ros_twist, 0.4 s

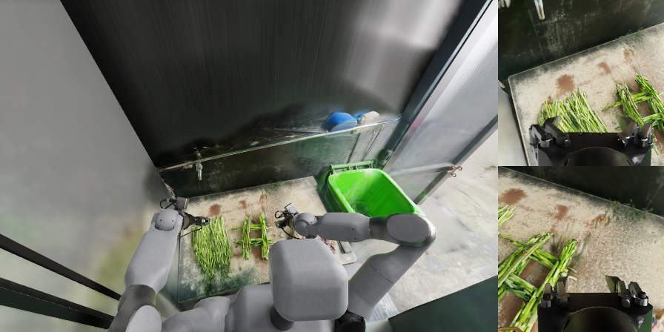R 459 -82 181, 52 24 -82, 50 -86 7, 58. L 409 320 332, 51 -17 -84, -27 -96 3, 88. Camera -84 74 1210, 69 0 -73, -4 -100 -4

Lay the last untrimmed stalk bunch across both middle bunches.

right_twist: {linear: {x: -0.110, y: -0.094, z: 0.002}, angular: {x: -0.01, y: 0.28, z: 0.17}}
right_gripper: {position: 0.058}
left_twist: {linear: {x: 0.000, y: 0.000, z: 0.000}, angular: {x: 0.00, y: 0.00, z: 0.00}}
left_gripper: {position: 0.088}
